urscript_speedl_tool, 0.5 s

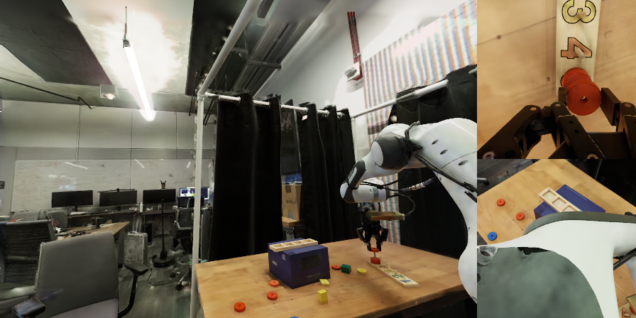R 614 317 940, 0 100 0, -100 0 4, 36. Camera 395, 1 -14 99, 100 4 0

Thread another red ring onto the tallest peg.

speedl(in_tool([-0.004, -0.001, 0.010, 0.00, 0.00, 0.00]), a=5)
rq_move(255)
